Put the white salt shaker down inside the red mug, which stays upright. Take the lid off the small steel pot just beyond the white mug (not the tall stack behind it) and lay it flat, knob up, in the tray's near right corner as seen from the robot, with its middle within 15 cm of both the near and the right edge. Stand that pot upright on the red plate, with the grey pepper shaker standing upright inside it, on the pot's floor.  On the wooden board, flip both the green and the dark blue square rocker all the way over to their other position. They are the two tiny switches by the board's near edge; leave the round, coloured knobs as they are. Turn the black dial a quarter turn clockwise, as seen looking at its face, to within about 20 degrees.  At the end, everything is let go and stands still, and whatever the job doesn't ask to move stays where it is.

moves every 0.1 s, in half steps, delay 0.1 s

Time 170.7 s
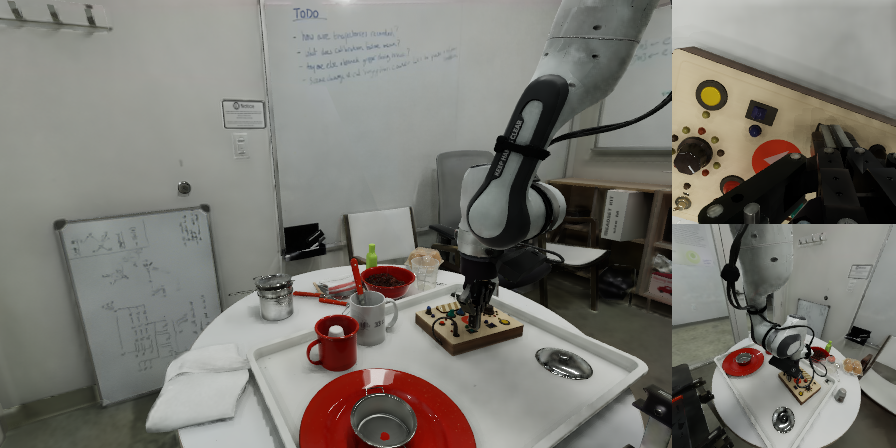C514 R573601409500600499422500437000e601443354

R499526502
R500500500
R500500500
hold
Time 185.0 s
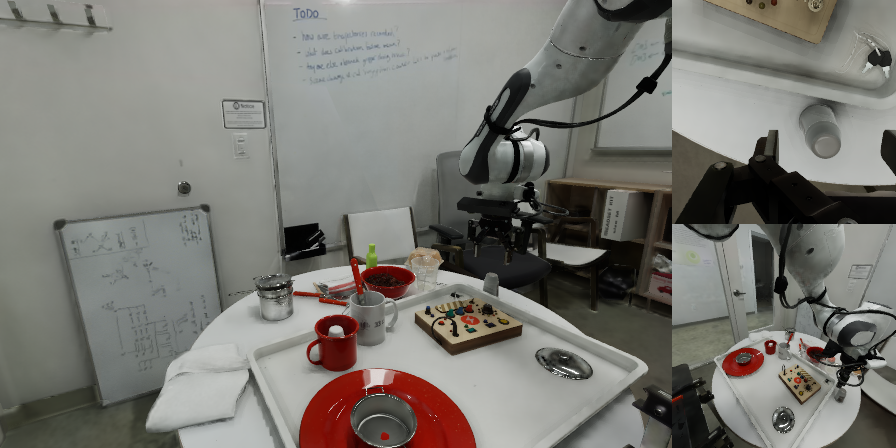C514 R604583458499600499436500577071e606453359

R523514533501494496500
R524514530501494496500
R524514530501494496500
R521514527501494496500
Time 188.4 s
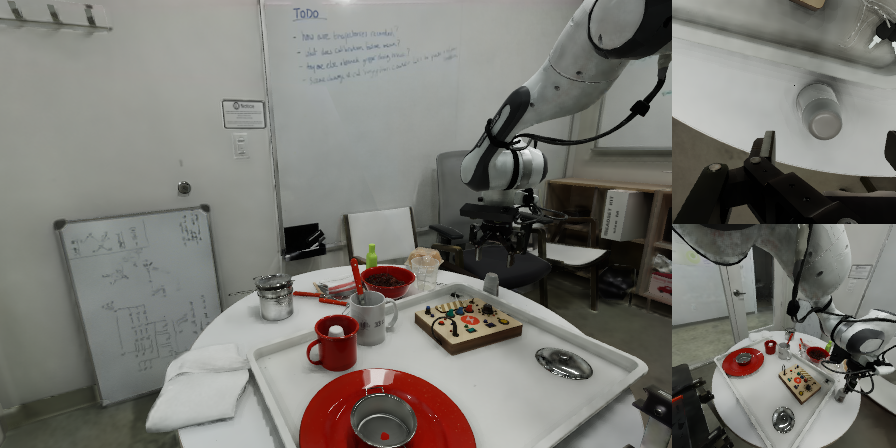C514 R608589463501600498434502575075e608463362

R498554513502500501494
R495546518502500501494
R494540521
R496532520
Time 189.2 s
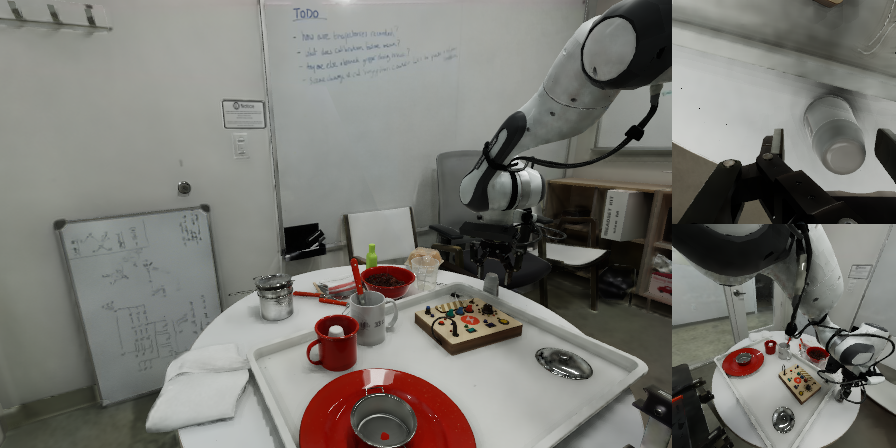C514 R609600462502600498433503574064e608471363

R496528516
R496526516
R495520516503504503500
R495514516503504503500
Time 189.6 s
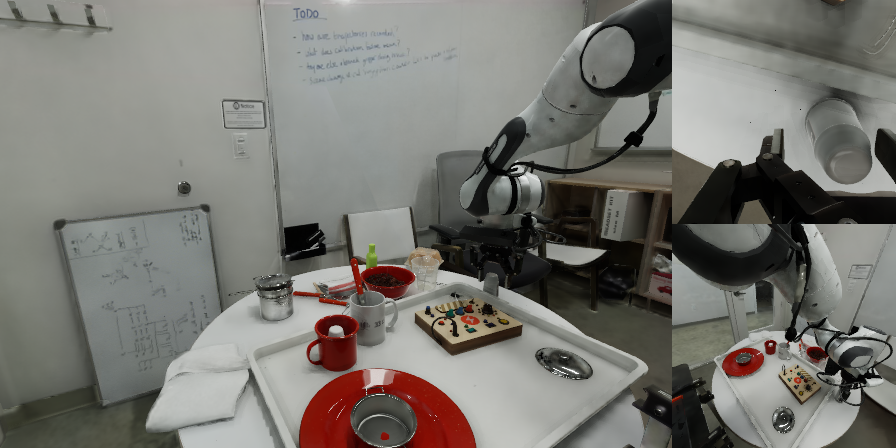C514 R609603462502600498433503574064e608473363

R495510516504504505500
R495508516504504505500
R496508514501504504500
R497508511
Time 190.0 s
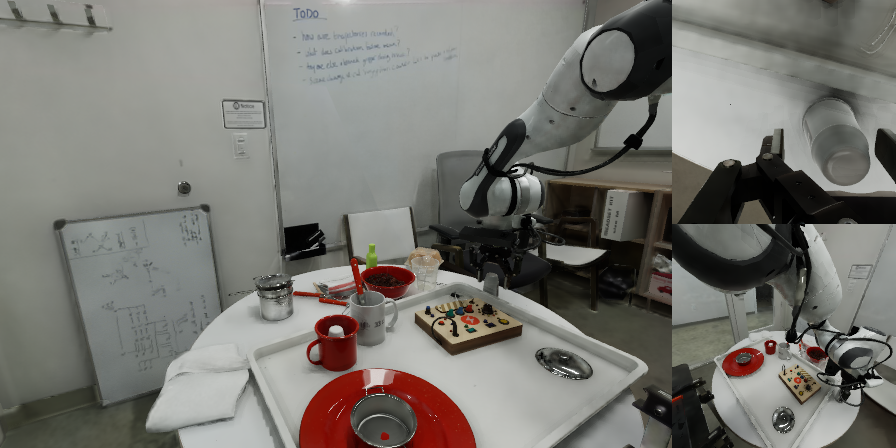C514 R609603463502600499433502574064e608474363

R496508507
R496506501
R496502499
R497498497
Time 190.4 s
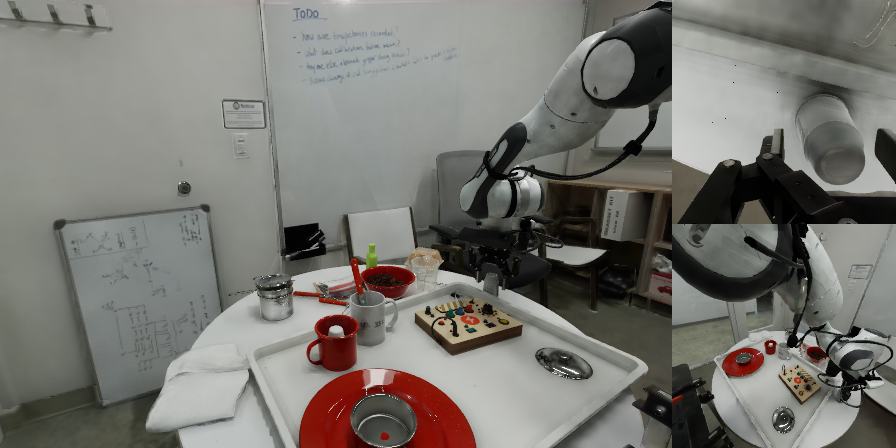C514 R608604465501600500434500575064e609477363

R499496496
R501496496
R501496496
R501498498
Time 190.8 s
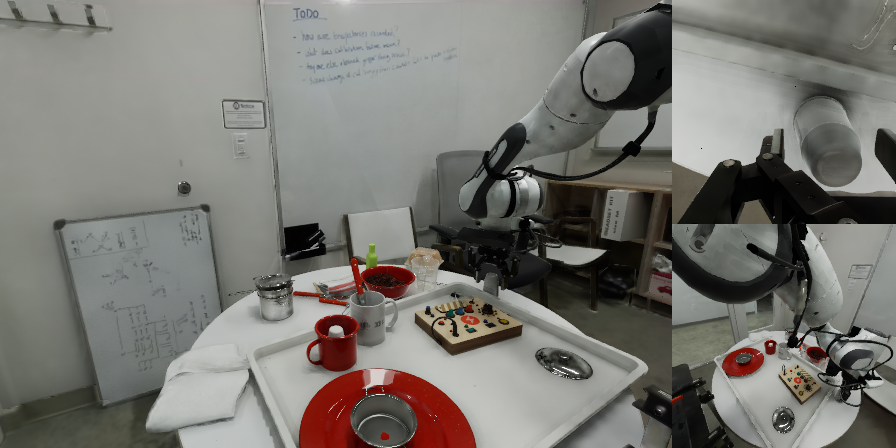C514 R608604465500600500434501575064e609477363

R501498498
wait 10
R501498498500500500460
R501498498500500500460
R501498498500500500460
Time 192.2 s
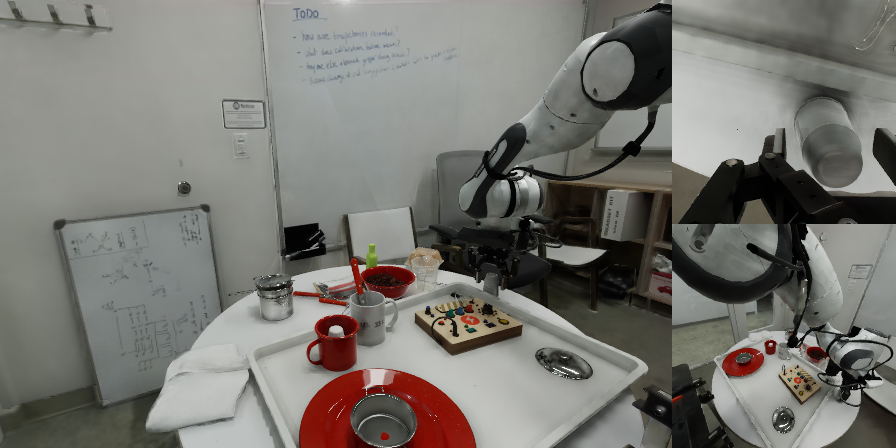C514 R608604464500600499434501575062e609477363

R501498498500500500460
R501498498500500500460
R501500498500500500461
R501500498500500500461
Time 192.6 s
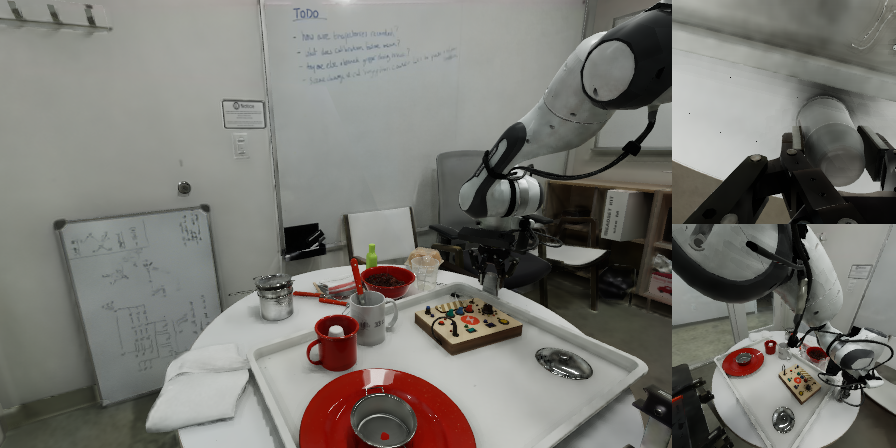C514 R608604465500600499434501575040e609477363

R499500498500500500461
hold
hold
hold
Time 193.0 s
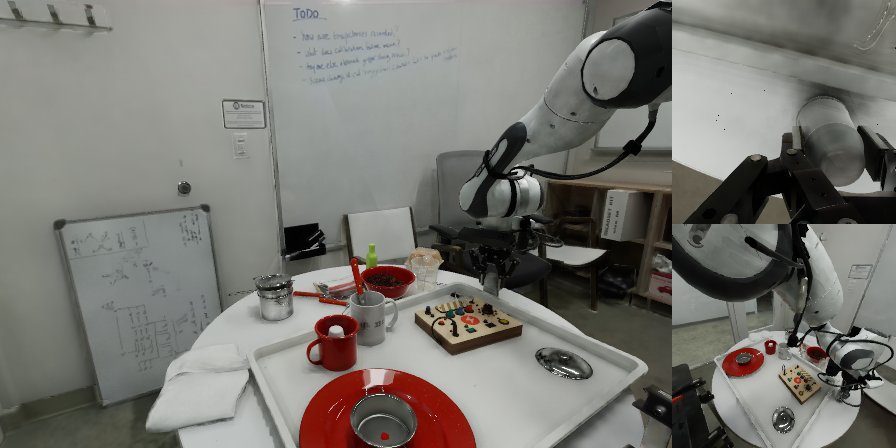C514 R608604464500600499434501575040e609476363

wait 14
R500468500
R500436500
R496392495
R494358487
R473356454498492501490
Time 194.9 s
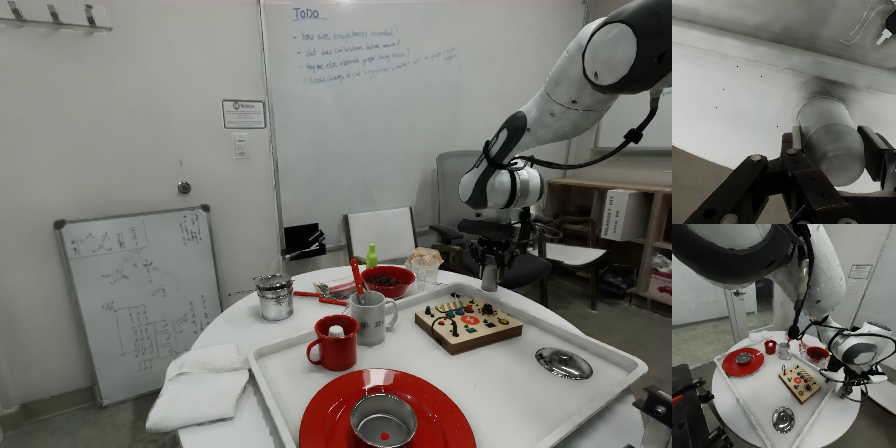C514 R608596466500600501434499576040e608470363

R454366418496486499490
R443410396493482498490
R441450388495478497490
R446478393497476497490
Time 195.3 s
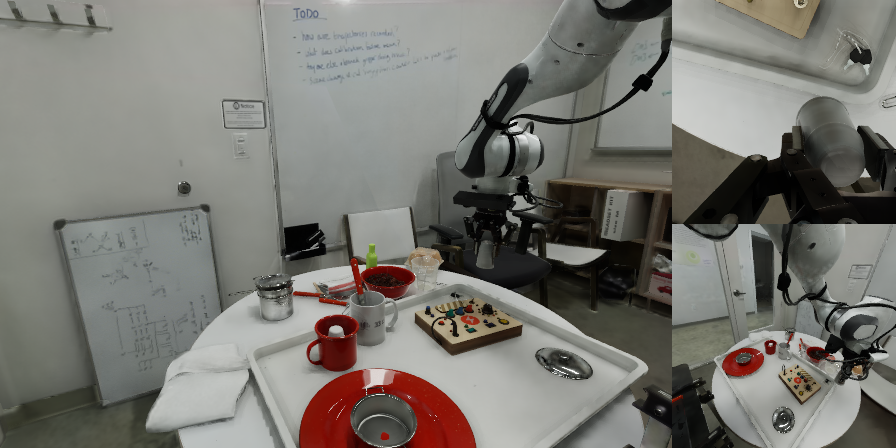C514 R600578459499600501432499573040e605451358

R467494418499480496490
R467496426499480496490
R464496430499480498490
R452494427499478498490
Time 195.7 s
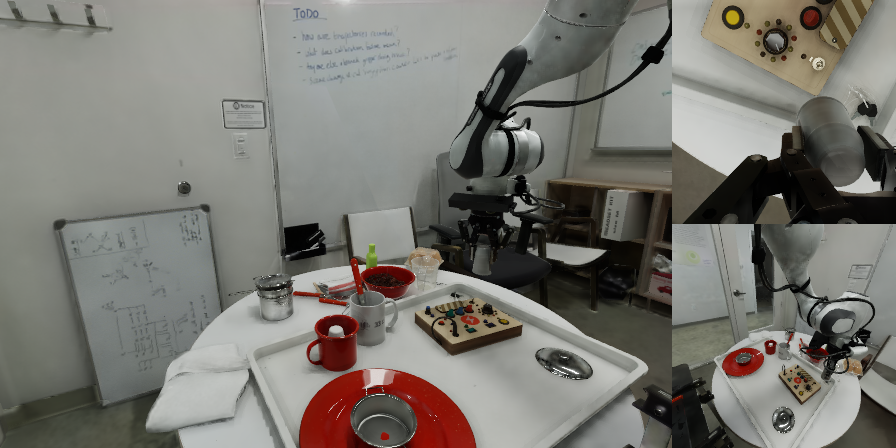C514 R593578448500600500427500568040e600443353

R460490443500480500490
R455490443502480499490
R455490441502480499490
R448492432502478499490
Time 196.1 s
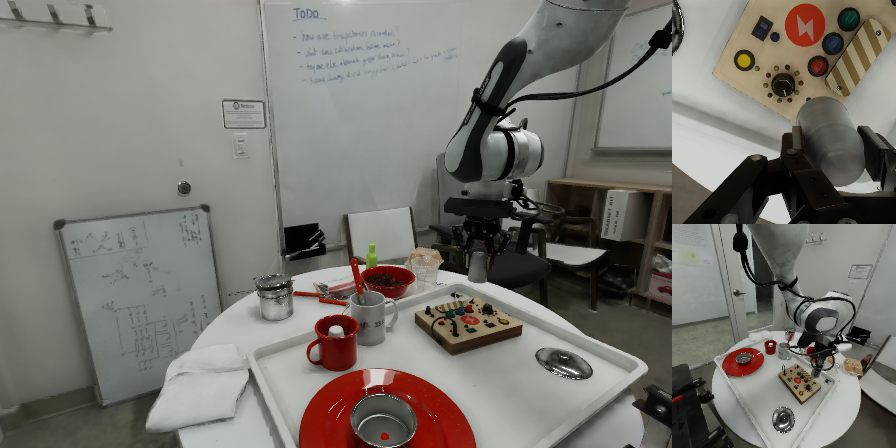C514 R585578437500600499422500562040e597437349

R458490446502480499490
R454490445502480499490
R453490443502478499490
R446490439502478499490
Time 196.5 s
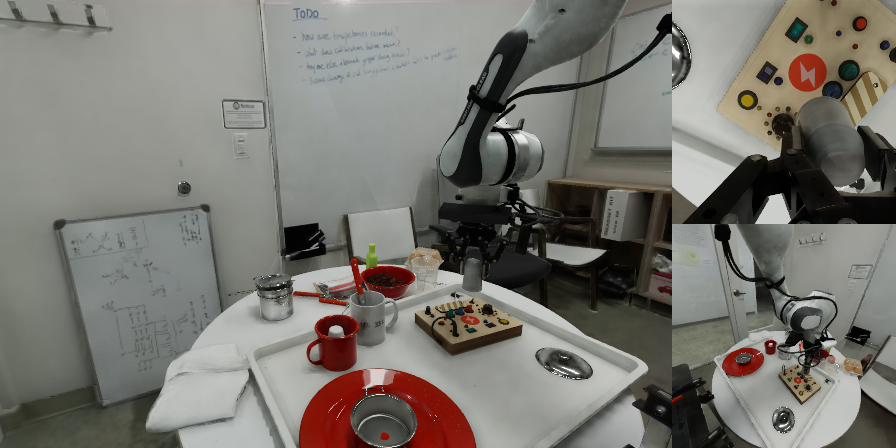C514 R578579427500600499418500557040e594433346

R456490453502480499490
R454490451502480499490
R451490448502480499490
R444492440502478499490
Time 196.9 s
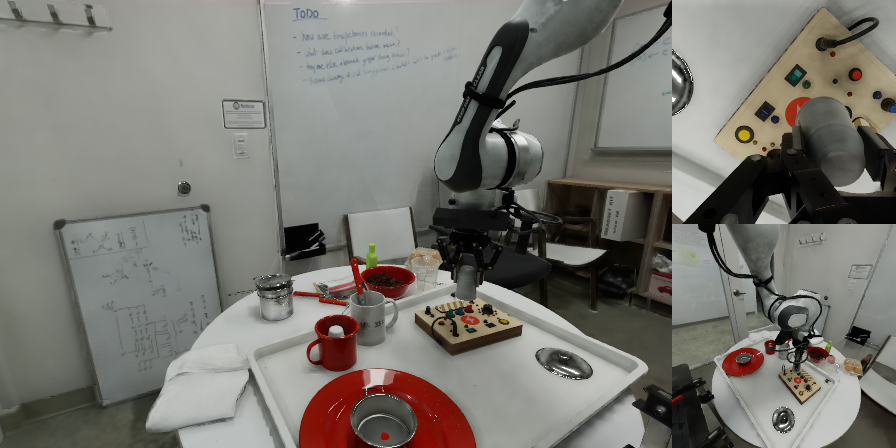C514 R570579418500600499414501550040e592430342

R454492453502482499490
R452492452502482499490
R449490451502482499490
R441492445502480499490
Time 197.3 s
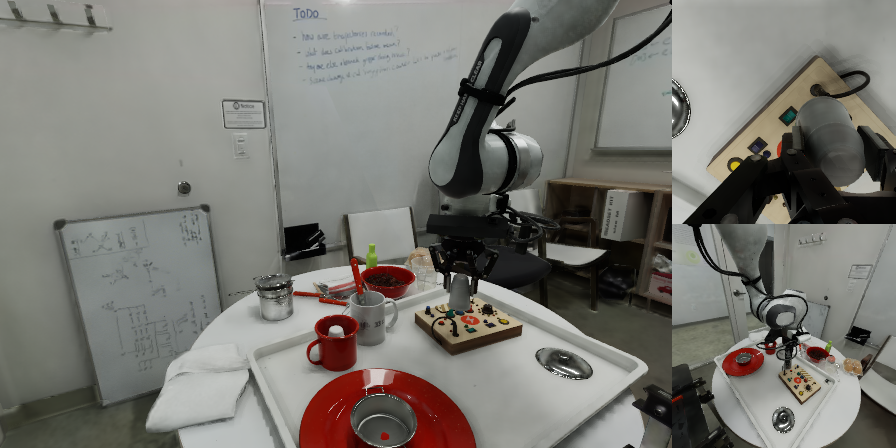C514 R563580408500600499410501543040e589428338

R451490456502484499490
R448490453502484501490
R446492452502484501490
R439492445502484501490
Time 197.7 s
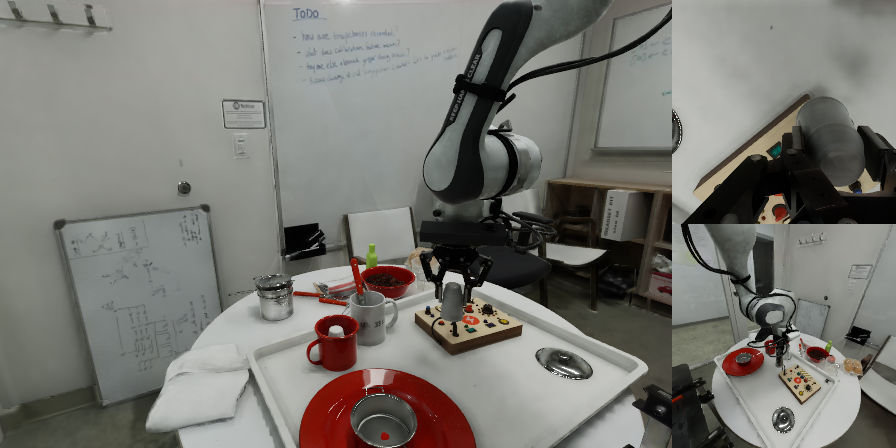C514 R556580399500600499407501536040e586426335

R449492457502488499490
R445492456502486499490
R442492453502486499490
R435492445504484501490
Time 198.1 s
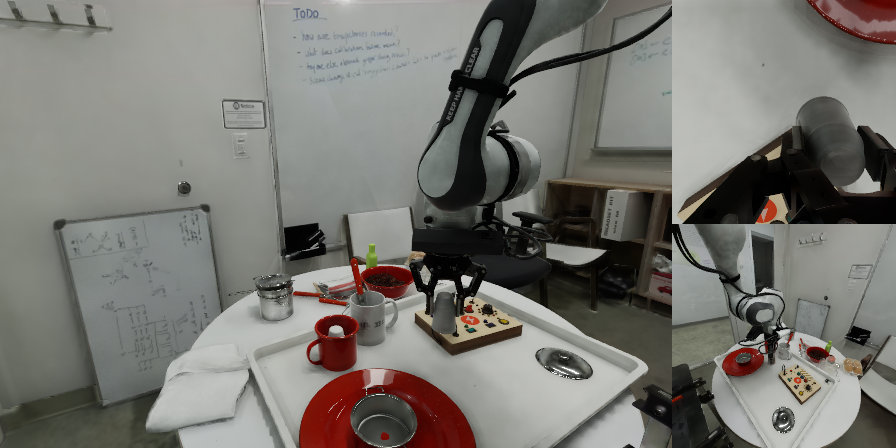C514 R549581390501600498404501529040e583425332

R445492458504488501490
R444492454502486501490
R442492453502486501490
R436492447502484501490
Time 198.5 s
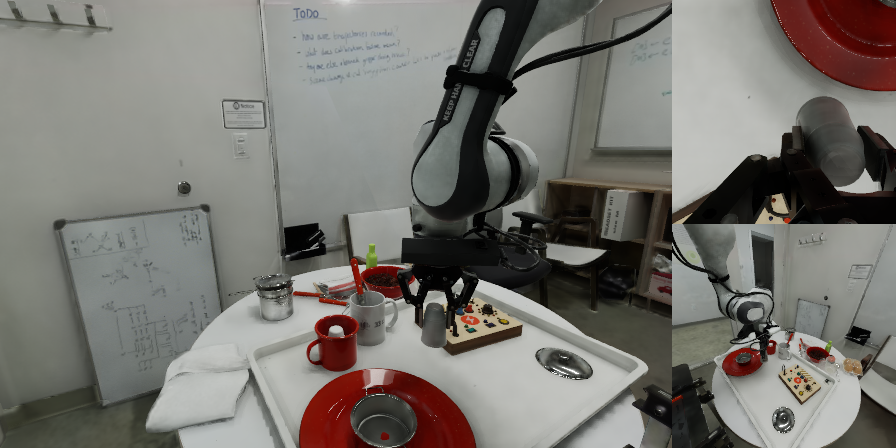C514 R542582381501600499403501523040e580424328

R445492458502488501490
R440494455502486501490
R437496452502486501490
R431496446502484501490
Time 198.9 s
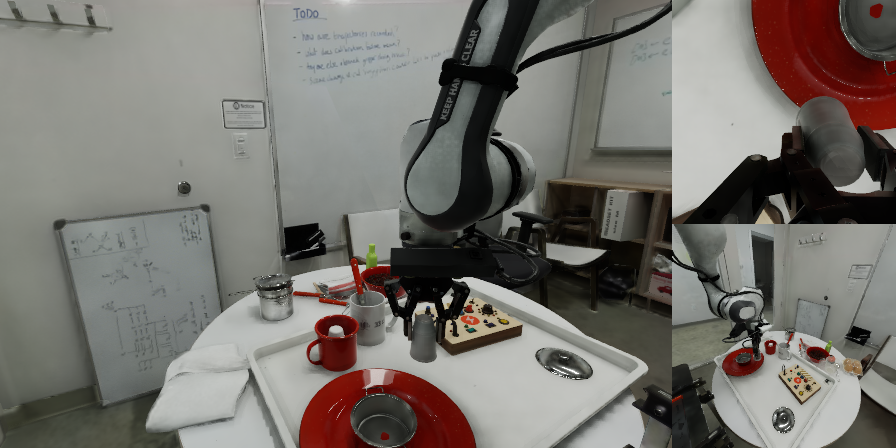C514 R534582371501600499401501515040e576424324

R441496457502486501490
R440500455502486501490
R443504459502486501490
R444506461502488501490
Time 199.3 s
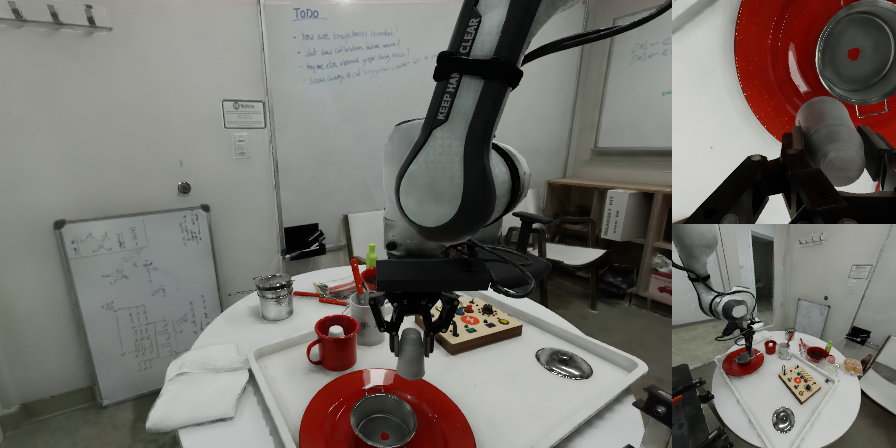C514 R527582362501600499400501508040e573424320

R445508464502488501490
R453510477502492501490
R457512484502492501490
R462514491502494499490
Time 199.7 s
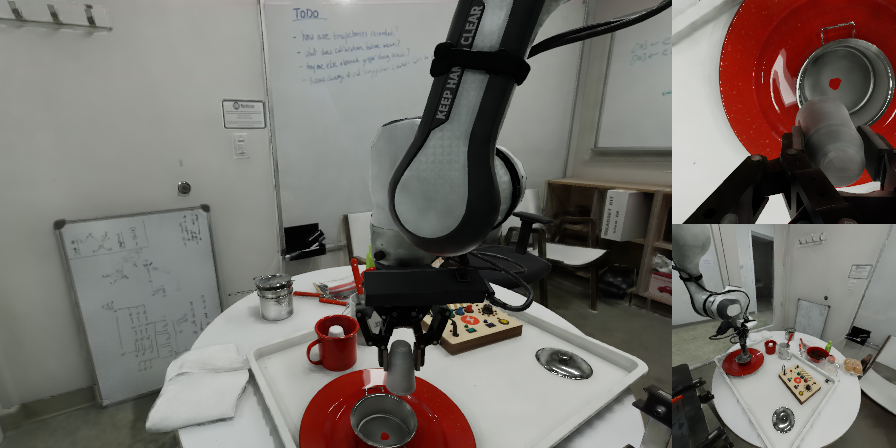C514 R521583355501600499400501503040e571424317

R465514494
R463512497502496501490
R462512499502494501490
R462512499
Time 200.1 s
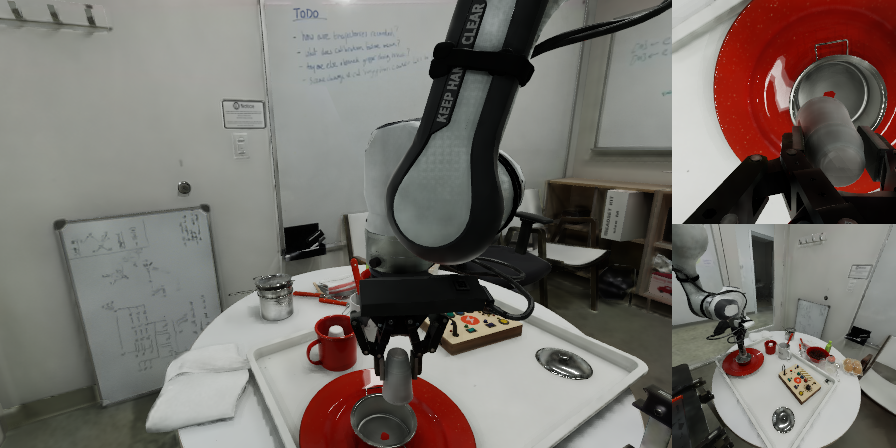C514 R520583352501600499400501501040e569424316

R462512499
R463512501
R464512507
R467510510
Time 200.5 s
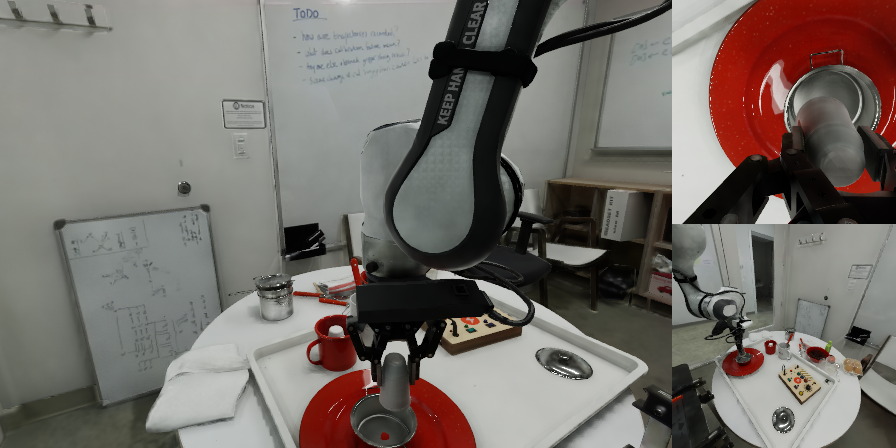C514 R518584350501600499400501499040e568425315

R469510514
R471510513
R471508513
R471508513
R474508512
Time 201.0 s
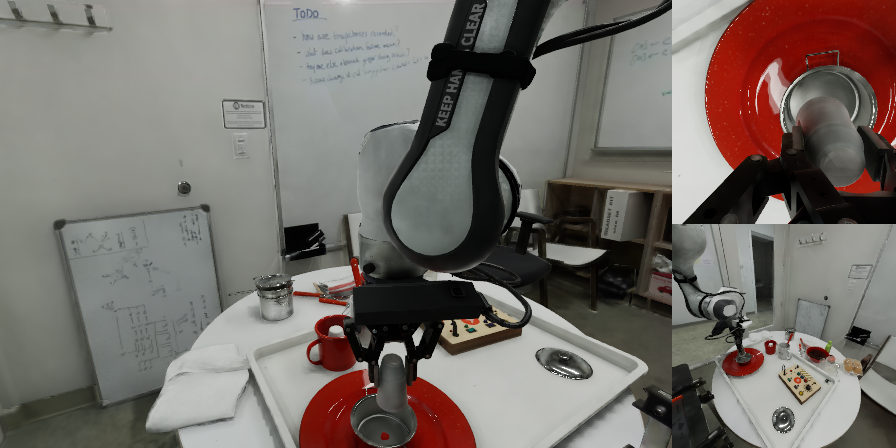C514 R517584350501600500400501499040e568425315

R483508507
R492506502
hold
hold
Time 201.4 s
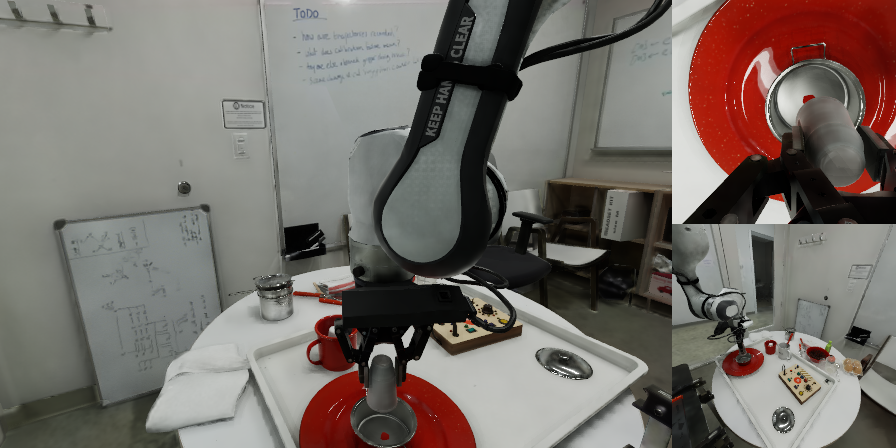C514 R514586351500600501400500499040e566427316

R504496501
R504496501
R504496499
R504496499
R504496499
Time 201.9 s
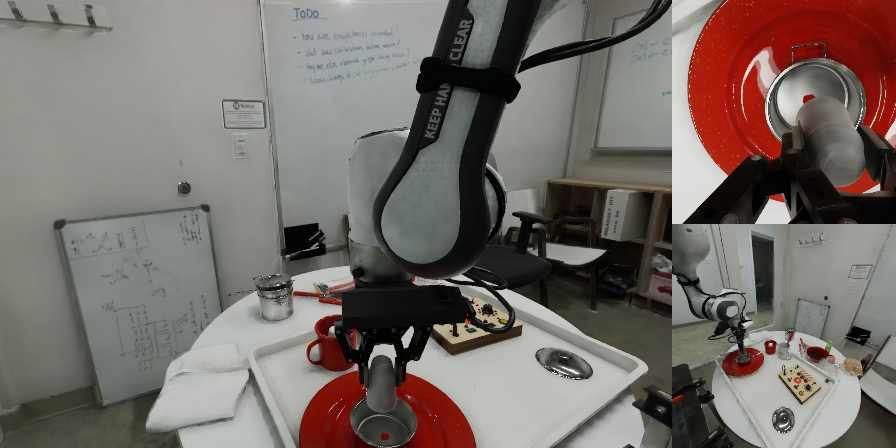C514 R514586352500600501400500499040e566427316

R503496497
R503496497
R503496497
R504496499
R502494499
R502494499
R502496499
R502496499
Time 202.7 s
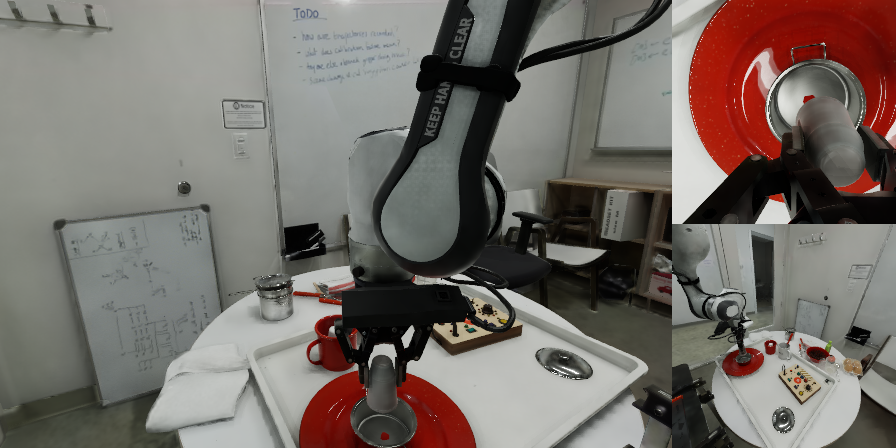C514 R514585352500600500400500499040e567427316

hold
hold
hold
hold
hold
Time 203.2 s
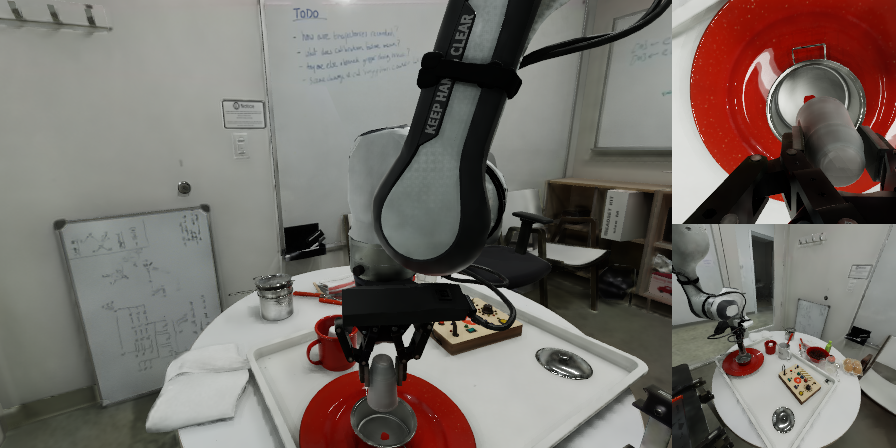C514 R514585351500600500400500499040e567427316

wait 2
R500520500
R501536498
R501540498
R498546501
R492548502
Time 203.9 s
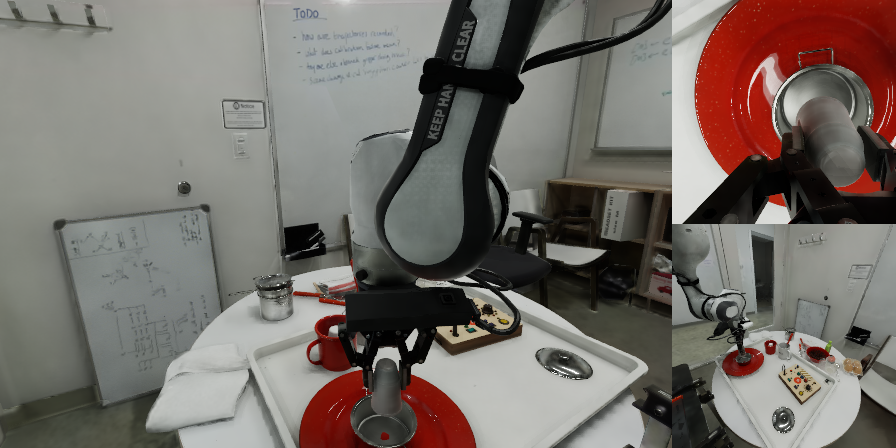C514 R516587351502600499400502499040e566428316

R489542505
R485540507
R481540508
R482538510
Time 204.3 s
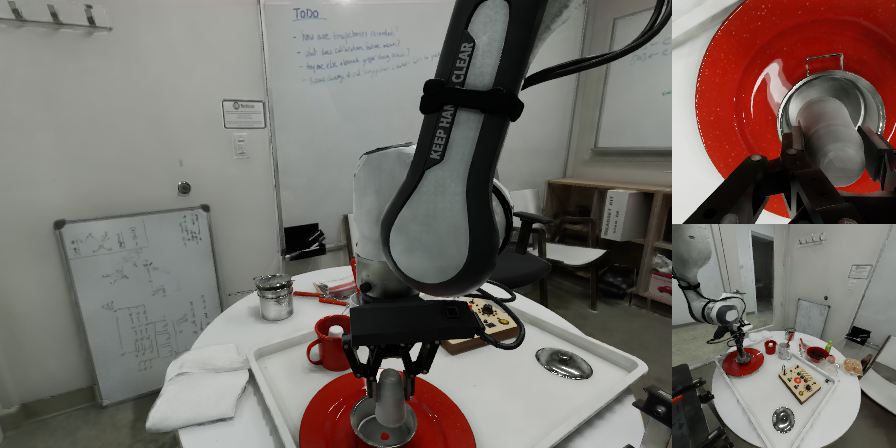C514 R517590350502600499400502499040e565430317

R482540510
R484540509
R484542509
R484536509
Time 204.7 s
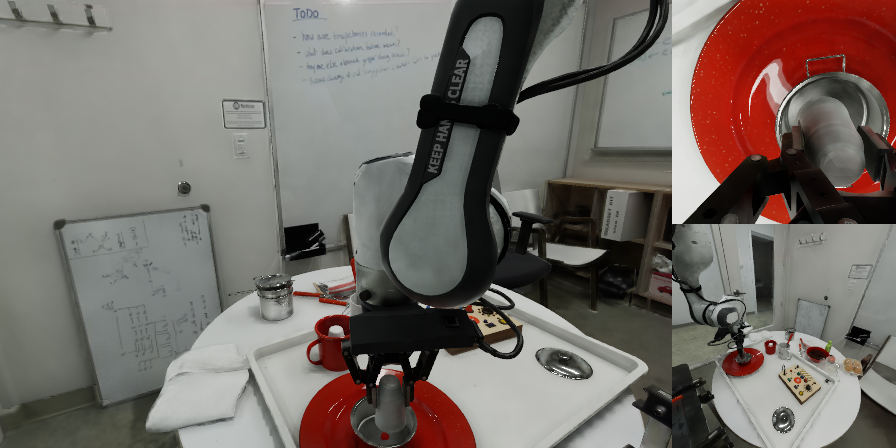C514 R517593350502600499400502499040e564432318

R482530510
R482524510
R483522507
R483520507
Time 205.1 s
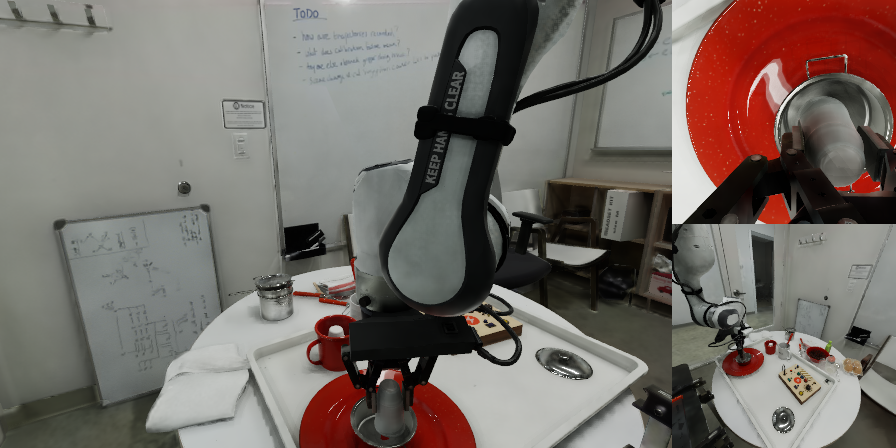C514 R517595350502600499400502499040e563434318

R485520507
R487520506
R491516505
R495508504
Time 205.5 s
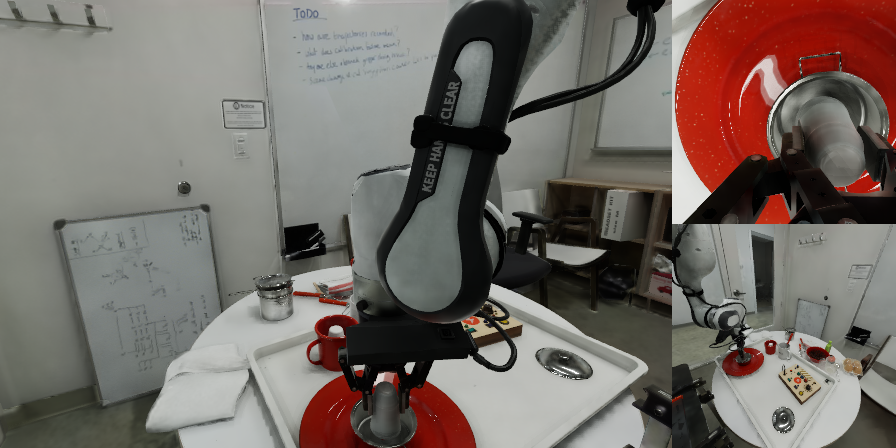C514 R515597351501600500400501499040e562435319

hold
hold
R502494499
R501496498
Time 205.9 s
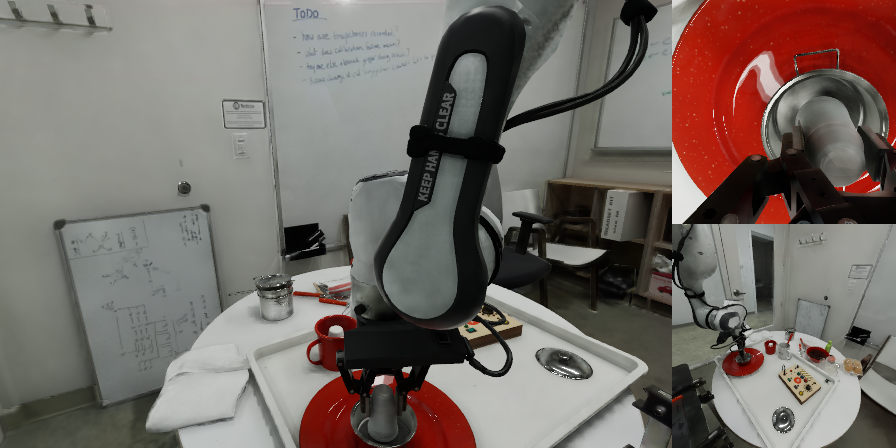C514 R514598351500600500400500499040e561437319

R503496497
R503496497
R503496497
R504496499
R504496499
R504496499
R503496497
R503496497
R503496497
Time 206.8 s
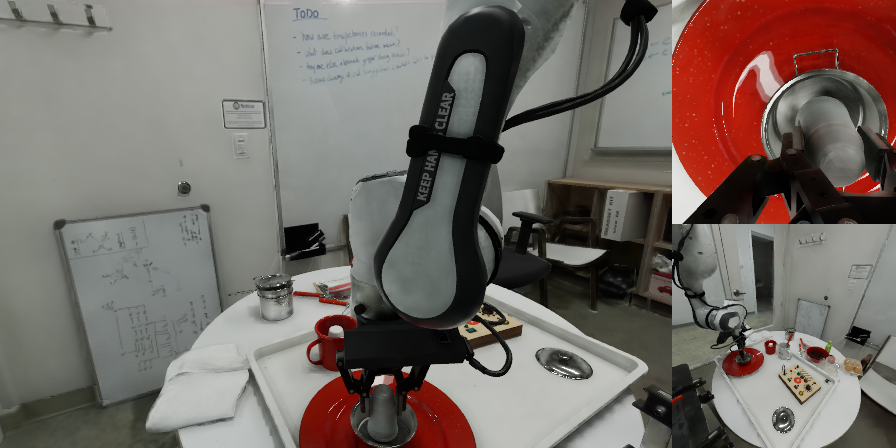C514 R514598351500600500400500499040e561437319

R501496498
R502496499
hold
hold
hold
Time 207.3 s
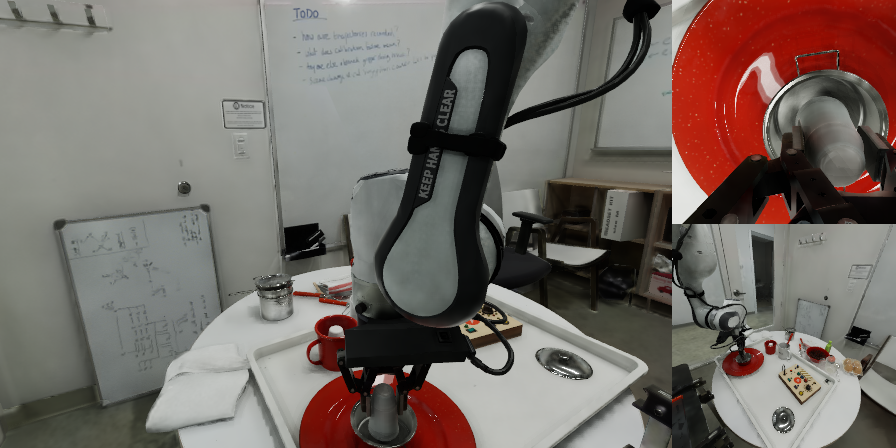C514 R515597351500600500400500499040e561436319

hold
hold
R500500500500498500519
R500500500500498500519
R500500500500498500519
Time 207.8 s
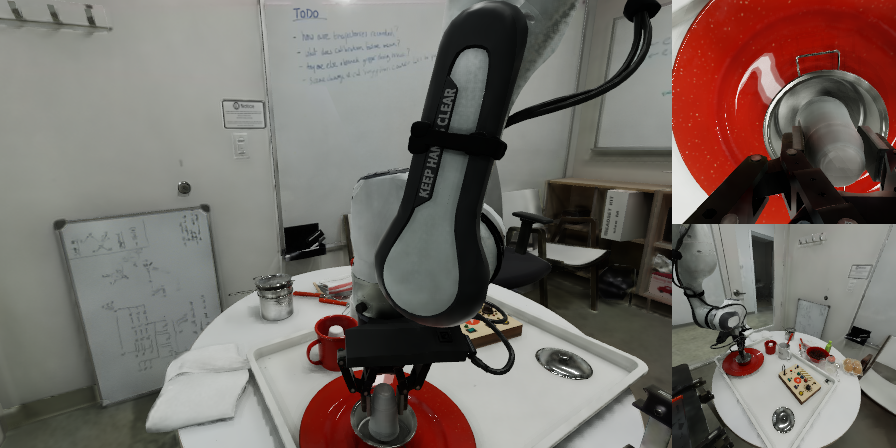C514 R515597351500600500400500498040e561436319

R500500500500500500512
hold
hold
hold
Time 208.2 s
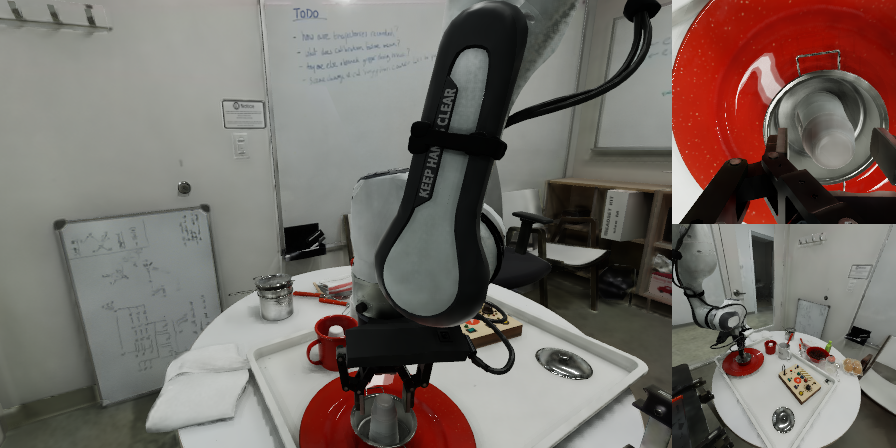C514 R515597351500600500400500498059e561436319

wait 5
R500468500
R500434500
R504388501
R511354501
R525334505499500498511
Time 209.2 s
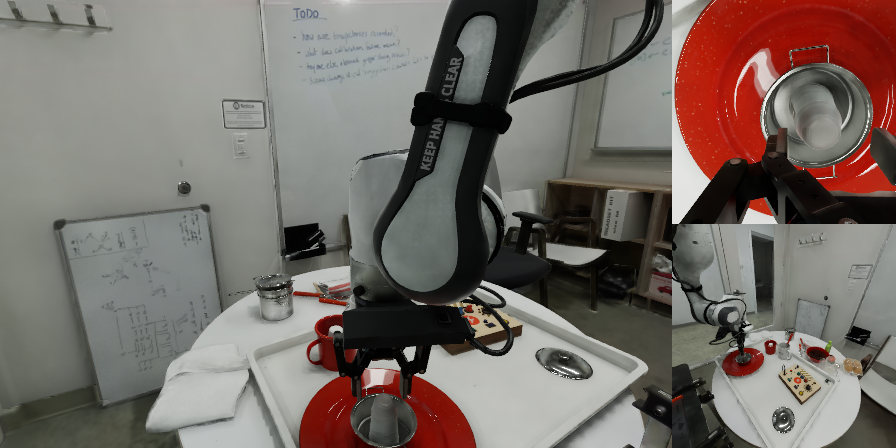C514 R513589352499600500400499498059e565430317

R540328509499500496511
R555330515499498496518
R560336519499498498510
R556360518501498498514
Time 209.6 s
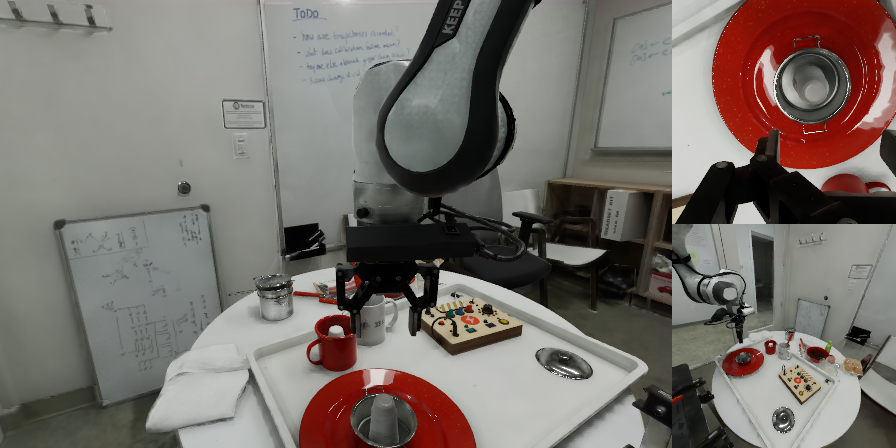C514 R516565353499600499400499499074e579414310

R550384514501498498506
R536428508501498498505
R522464504
R514490504
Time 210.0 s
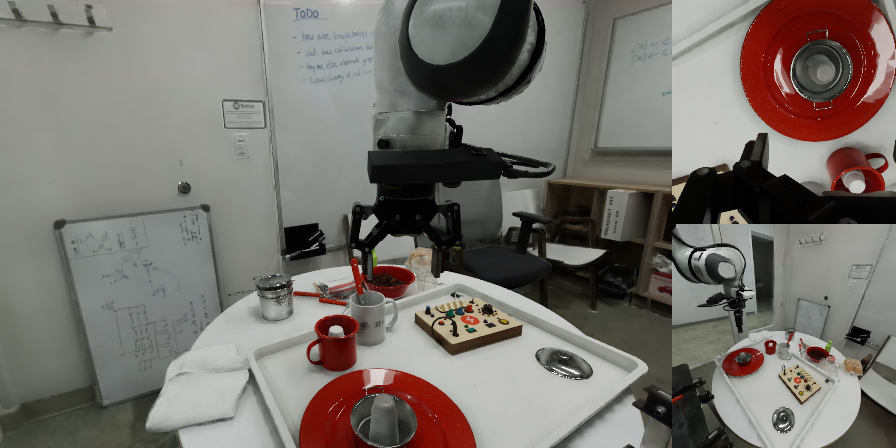C514 R522548355499600499400499499084e591405304

R508502506
R505504509
R503502510
R501502510
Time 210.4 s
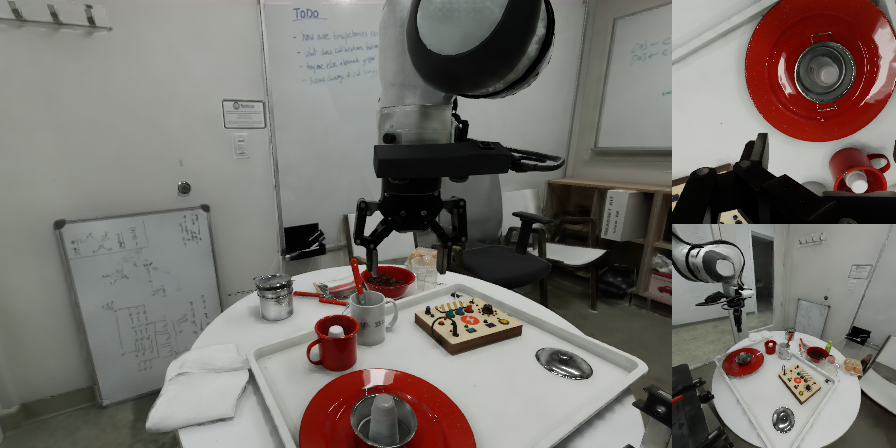C514 R523547355499600499400499498084e593404303

R500502508
R497502505
R494500502
R494500502
